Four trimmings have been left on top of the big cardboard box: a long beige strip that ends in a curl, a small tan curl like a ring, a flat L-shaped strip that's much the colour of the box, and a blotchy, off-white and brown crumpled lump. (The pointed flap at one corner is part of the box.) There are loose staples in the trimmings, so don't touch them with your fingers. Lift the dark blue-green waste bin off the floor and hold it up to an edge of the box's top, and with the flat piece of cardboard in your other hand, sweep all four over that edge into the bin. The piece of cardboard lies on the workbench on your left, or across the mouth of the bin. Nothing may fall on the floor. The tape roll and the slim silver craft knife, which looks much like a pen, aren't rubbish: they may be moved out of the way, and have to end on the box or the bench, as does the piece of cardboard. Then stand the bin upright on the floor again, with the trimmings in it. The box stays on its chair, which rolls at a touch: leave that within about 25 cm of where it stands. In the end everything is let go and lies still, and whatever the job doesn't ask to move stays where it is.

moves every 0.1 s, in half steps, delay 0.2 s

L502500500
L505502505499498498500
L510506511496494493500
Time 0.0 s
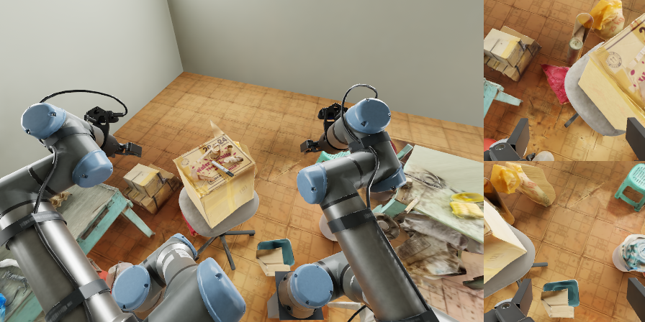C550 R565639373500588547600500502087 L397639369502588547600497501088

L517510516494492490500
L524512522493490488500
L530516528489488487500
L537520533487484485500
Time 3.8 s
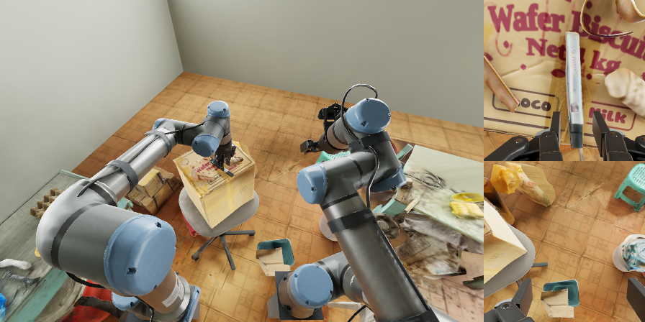C550 R565639373500588547600500502087 L478686393500600500565500576032

L500532500
L500532500
L500520500500500500470
L500510502500500500470
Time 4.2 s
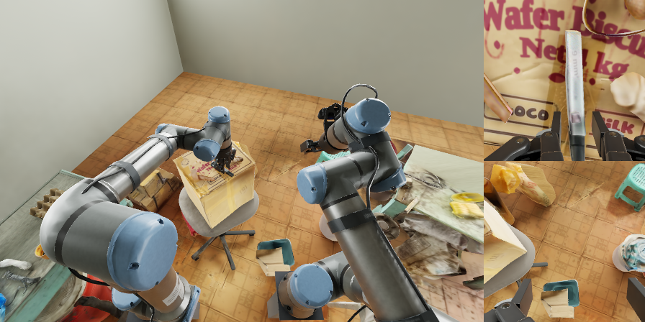C550 R565639373500588547600500502087 L478692393500600501565500576031

L500504500500500500470
L497500497498500500483
L498502500500500500483
L499498498498500500483
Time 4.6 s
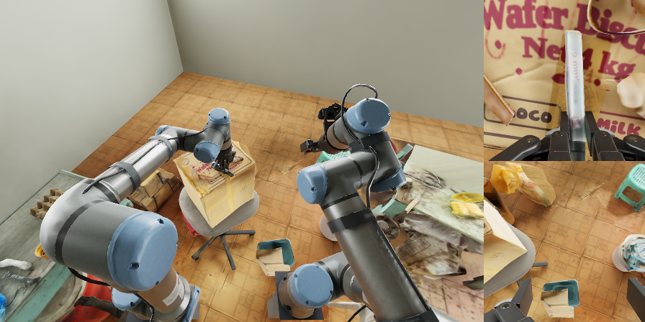C550 R565639373500588547600500502087 L478693393500600501565500576017

hold
hold
hold
hold
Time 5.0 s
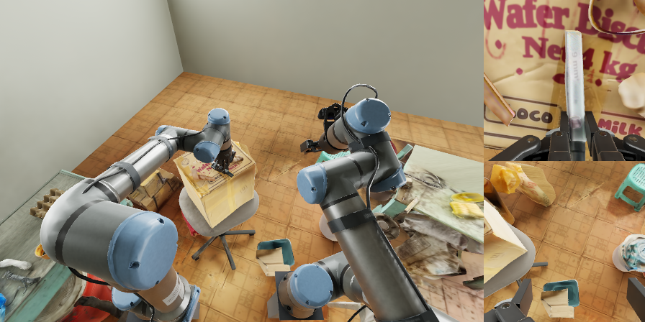C550 R565639373500588547600500502087 L477693392500600500565500576017

L500486500
L500470500
L490440498
L481420495502496500490
L455412489502492500490
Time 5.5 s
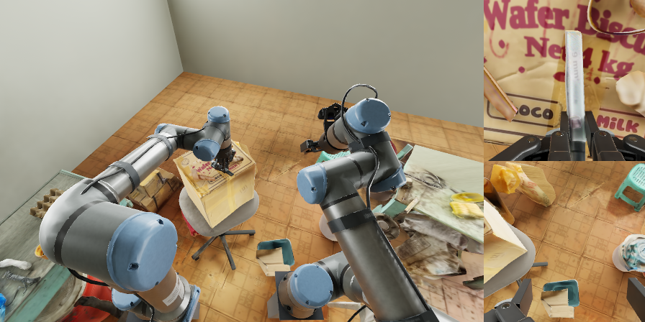C550 R565639373500588547600500502087 L477690392500600500565500576017

L438416485500488500490
L420422481500484500490
L416422480500484500490
L417428478502484500490
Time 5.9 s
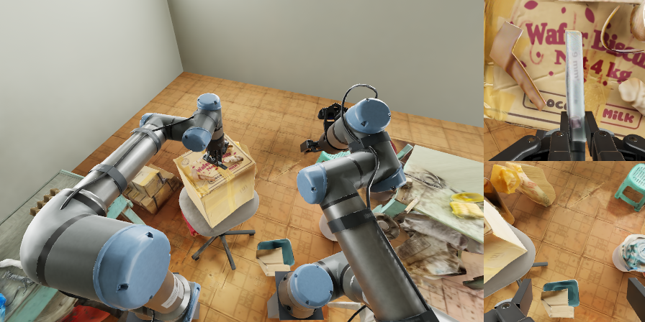C550 R565639373500588547600500502087 L469675390500600500561500579017

L418430481500486500490
L438446483500488500490
L455460489500492500490
L481482495
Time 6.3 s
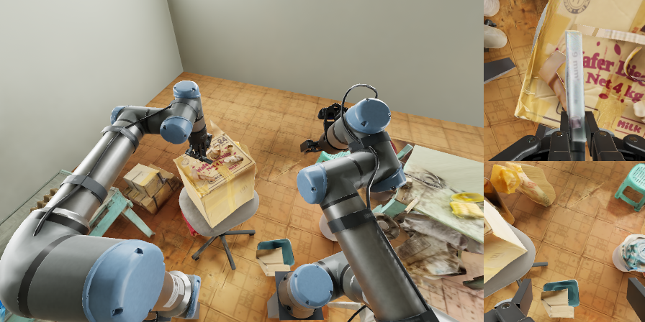C550 R565639373500588547600500502087 L455663387500600500553500585017

L492492498
hold
hold
L491504510500498500490
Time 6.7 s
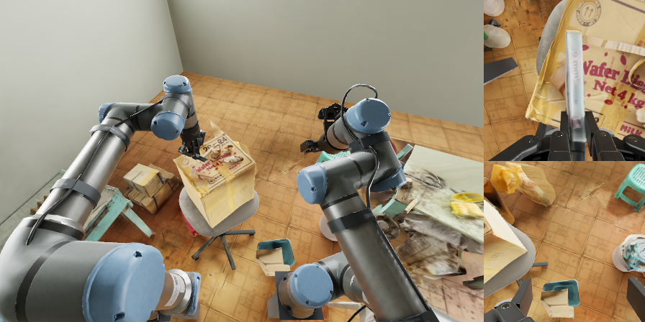C550 R565639373500588547600500502087 L451659386500600500551500586017

L464518539500492500490
L423540581500484500490
L374566616500476500490
L323590639500470500490
L272614645500464500490
L338580593500476500490
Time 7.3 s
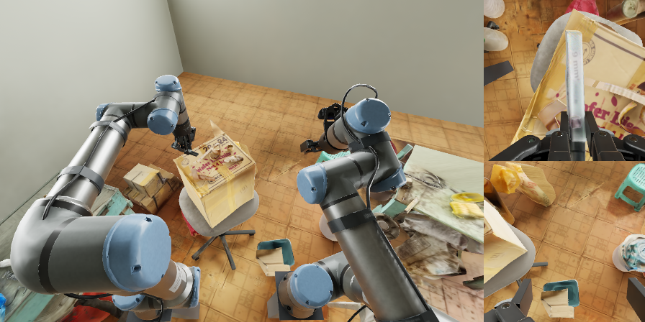C550 R565639373500588547600500502087 L435668401500600500541500591017

L308596580500474500490
L260620569500468500490
L281610559500470500490
L269620530500470500490
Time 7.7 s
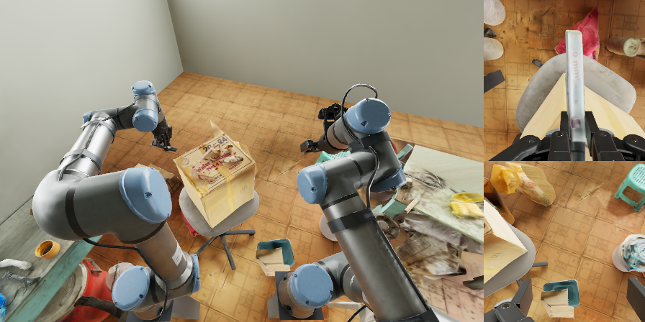C550 R565639373500588547600500502087 L401685419500600500524500597017

L232642502500468500490
L256630498500470498490
L266632465500470498490
L253648431500468500490
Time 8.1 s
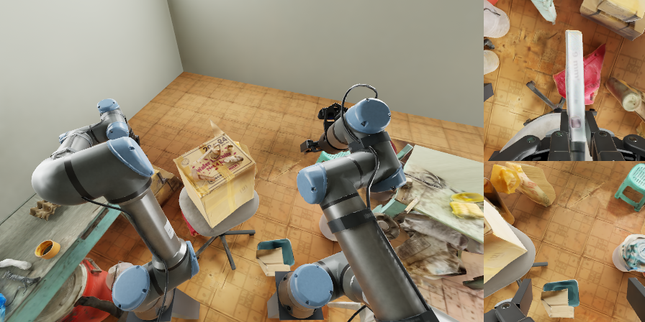C550 R565639373500588547600500502087 L353709425500600500504500600017

L277634433498470500490
L304628415500474500490
L309632393500472500490
L330618400500476500490
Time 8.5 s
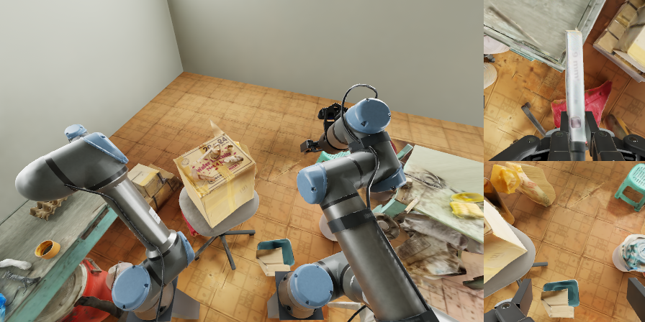C550 R565639373500588547600500502087 L315732415500600500486500599017

L367602403500480500490
L385594403500482500490
L369610383500478500490
L425568425500486500490
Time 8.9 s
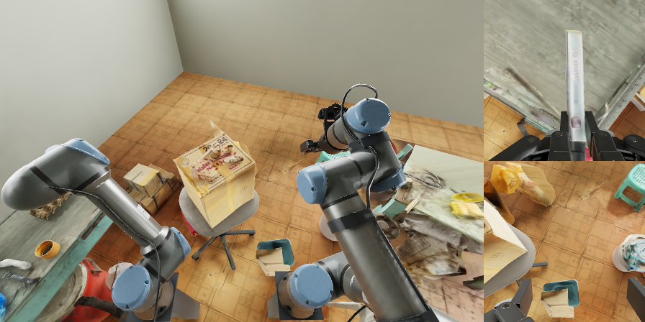C550 R565639373500588547600500502087 L286752398500600500472500596017

L469530466
L492508492
hold
hold
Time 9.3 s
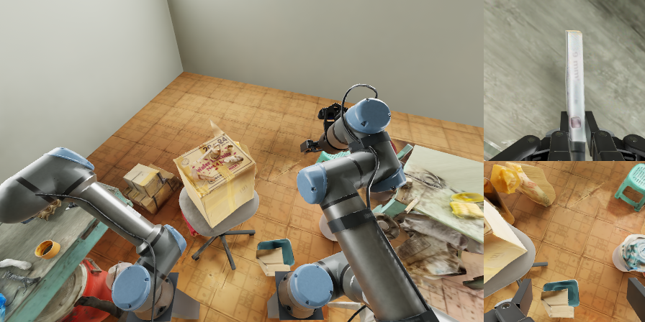C550 R565639373500588547600500502087 L273764385500600500464500593017

hold
L502514499
L502524499499500498490
L500528498
L500522500
L500514500
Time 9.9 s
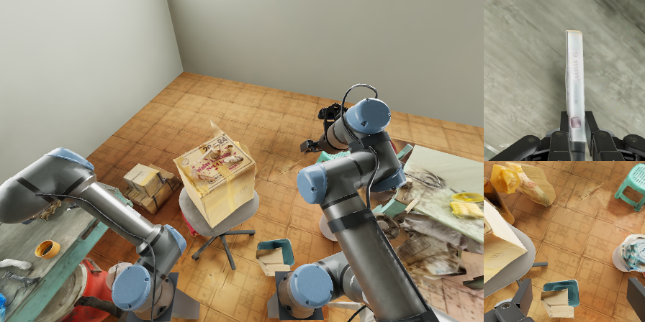C550 R565639373500588547600500502087 L273766385500600500464500593017

L500508500
L500504500500500500532
L500502500500500500532
L500502498500500500532
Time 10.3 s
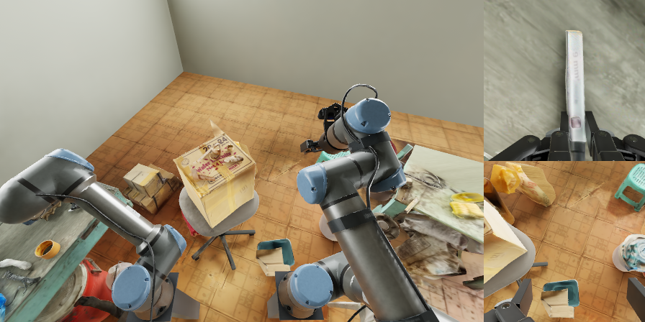C550 R565639373500588547600500502087 L273769385501600500464501593017

L500500500500500500520
L500500500500500500507
hold
hold
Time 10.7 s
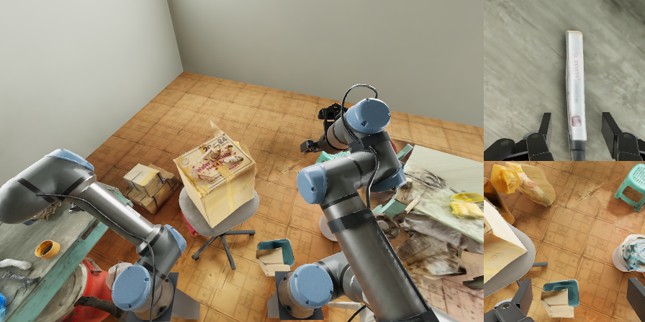C550 R565639373500588547600500502087 L273769385501600500464501593049

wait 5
L500484500
L500466500
L510428500
L520402501
L539388501
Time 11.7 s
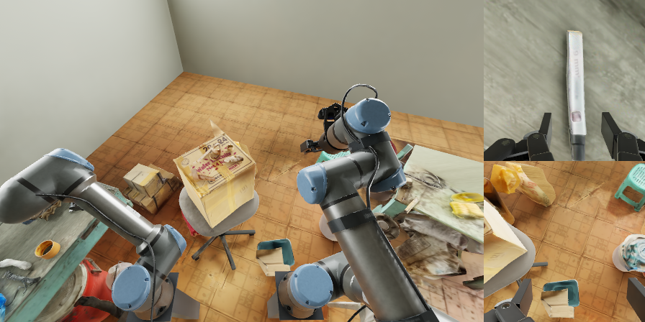C550 R565639373500588547600500502087 L273766385501600499464501593049

L549392501
L545418502
L533440502
L516472502
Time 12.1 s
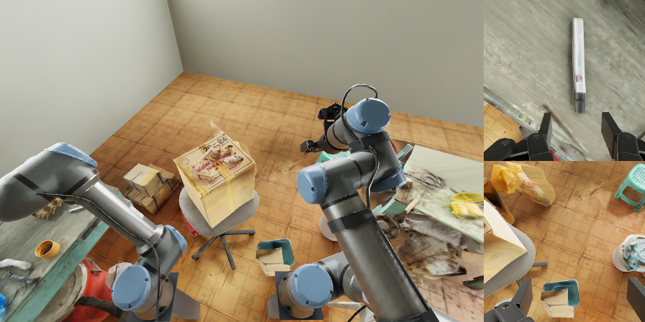C550 R565639373500588547600500502087 L280747385501600500464501593049

L508486500
hold
hold
hold
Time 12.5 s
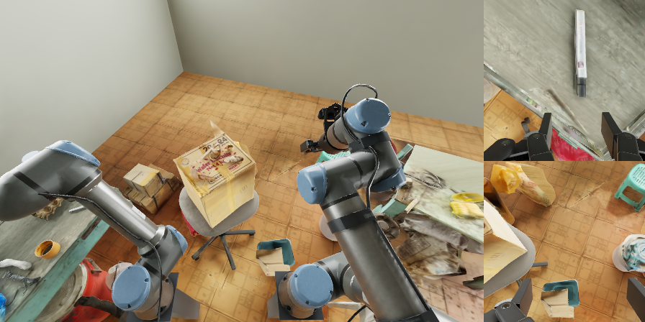C550 R565639373500588547600500502087 L283742385501600500464501593049

hold
R501508504498500500500
R503532515490496500500
R505570530480492499500
R513610542469488501500
R523644549464486506500
R538672548458484513500
R550696539456484520500
